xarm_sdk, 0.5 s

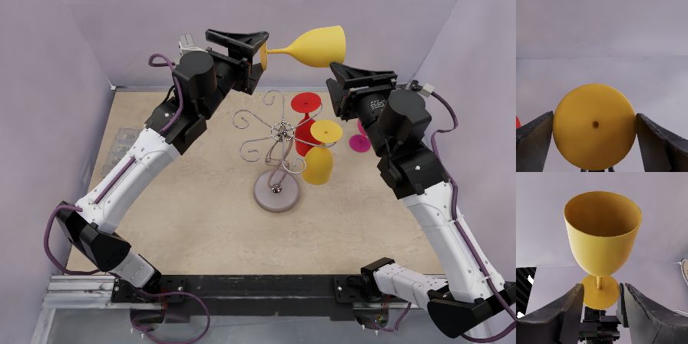R 338 -154 484, 98 21 -1, -2 0 -100, 39. L 398 2 491, 90 -43 -1, -1 -4 100, 75. Camera -165 5 968, 49 0 -87, 0 -100 0
right.set_servo_cartesian([337.6, -154.1, 484.2, -90.8, 0.4, -77.7])
right.set_gripper_position(371)
left.set_servo_cartesian([397.6, 1.8, 490.8, 90.7, -2.4, 64.6])
left.set_gripper_position(713)

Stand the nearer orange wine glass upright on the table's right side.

right.set_servo_cartesian([337.6, -154.1, 484.3, -90.8, 0.5, -77.7])
right.set_gripper_position(379)
left.set_servo_cartesian([401.8, 0.0, 481.1, 91.1, -0.3, 65.3])
left.set_gripper_position(573)
